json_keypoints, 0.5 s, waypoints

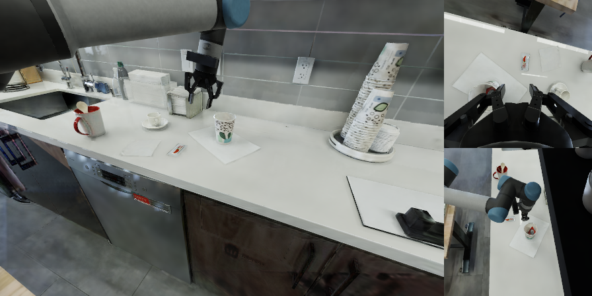R 724 -138 175, -15 17 -97, -15 97 19, 57. Camera 155 -443 385, 79 30 -53, 37 -93 3
{"arm": {"points": [741.7, -157.5, 292.4, 729.4, -174.9, 168.3, 718.0, -100.5, 182.6]}}

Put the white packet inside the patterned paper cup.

{"arm": {"points": [757.2, -69.9, 145.8, 685.4, -112.9, 51.6, 680.6, -36.3, 51.5]}}
